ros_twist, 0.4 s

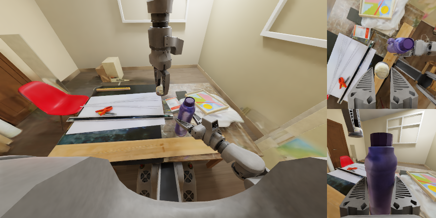R 261 -98 268, 85 46 -26, 47 -88 0, 103. L 293 37 441, 0 0 -100, -84 -54 0, 61. Base. Head 0 45. Camera -113 26 708, 70 0 -71, 1 -100 0

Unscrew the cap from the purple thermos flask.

right_twist: {linear: {x: -0.085, y: -0.144, z: 0.116}, angular: {x: 0.00, y: 0.01, z: -0.18}}
right_gripper: {position: 0.063}
left_twist: {linear: {x: -0.005, y: 0.166, z: 0.126}, angular: {x: -0.01, y: 0.03, z: -0.09}}
left_gripper: {position: 0.020}
cmd_vel: {linear: {x: 0.000, y: 0.000}, angular: {z: 0.000}}
head: {pan: 0.00, tilt: 0.00}
